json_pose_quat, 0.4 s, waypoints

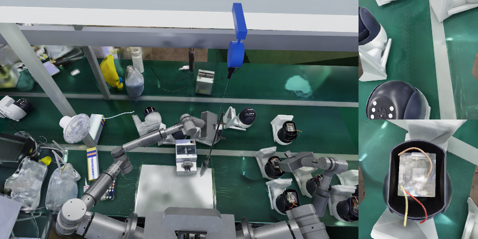R 399 -522 238, 41 14 -90, 44 -90 6, 78. L 545 -195 288, 17 -74 -65, -96 3 -29, 78. Camera -103 36 1376, 55 2 -83, 4 -100 1
{"right": {"position": [0.399, -0.522, 0.238], "rotation": [0.021, -0.949, -0.225, -0.222], "gripper": 0.078}, "left": {"position": [0.545, -0.195, 0.288], "rotation": [0.191, 0.589, -0.692, 0.370], "gripper": 0.078}}

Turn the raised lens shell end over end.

{"right": {"position": [0.407, -0.519, 0.229], "rotation": [0.021, -0.950, -0.222, -0.219]}, "left": {"rotation": [0.190, 0.589, -0.692, 0.371]}}
